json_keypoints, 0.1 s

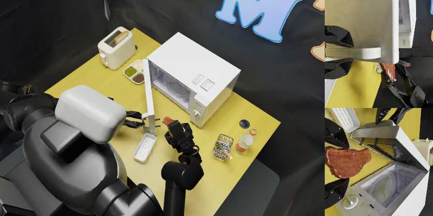R 408 -53 186, 44 64 -63, 89 -38 24, 66. L 342 101 152, 61 -71 -35, -76 -65 0, 23. Camera 16 -332 1194, 37 34 -86, 67 -74 -1
{"right": {"points": [354.8, -129.8, 261.5, 369.4, -36.5, 175.8, 446.2, -69.3, 196.3]}, "left": {"points": [269.0, 186.4, 194.3, 325.6, 87.0, 152.3, 358.4, 115.0, 152.4]}}

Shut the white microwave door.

{"right": {"points": [375.6, -106.4, 238.8, 416.7, -16.9, 166.4, 455.6, -38.7, 176.0]}, "left": {"points": [268.9, 186.4, 194.3, 334.4, 94.5, 152.3, 349.6, 107.4, 152.4]}}
